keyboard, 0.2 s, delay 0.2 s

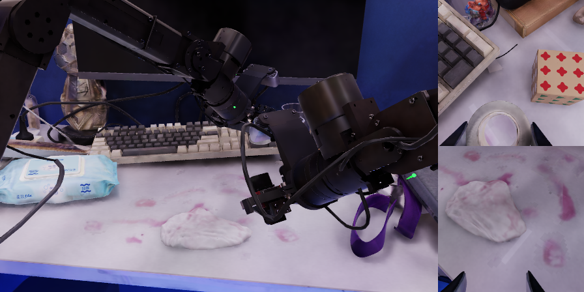R 70 293 531, -41 62 66, 85 0 53, 44. L 77 295 811, 52 68 52, 70 1 -71, 44. Camera 400, 0 37 93, 100 0 0

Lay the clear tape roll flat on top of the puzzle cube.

R> x1 L> d12 f1 s6 e1 x11
